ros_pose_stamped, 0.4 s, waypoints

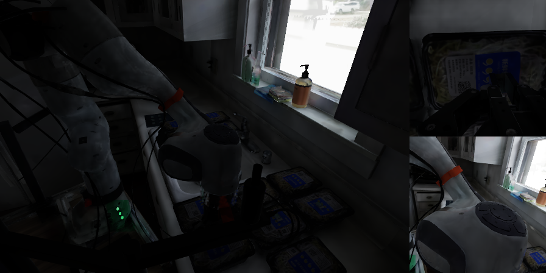R 169 -408 108, 1 1 -100, -95 30 -1, 16. Camera -92 -675 673, 54 66 -53, 78 -63 0
pose: {position: {x: 0.1688, y: -0.4085, z: 0.1077}, orientation: {x: -0.592, y: 0.806, z: -0.001, w: 0.006}}
gripper: {position: 0.0156}

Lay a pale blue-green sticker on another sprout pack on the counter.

pose: {position: {x: 0.1679, y: -0.4105, z: 0.0932}, orientation: {x: -0.595, y: 0.804, z: 0.004, w: 0.000}}
gripper: {position: 0.0000}
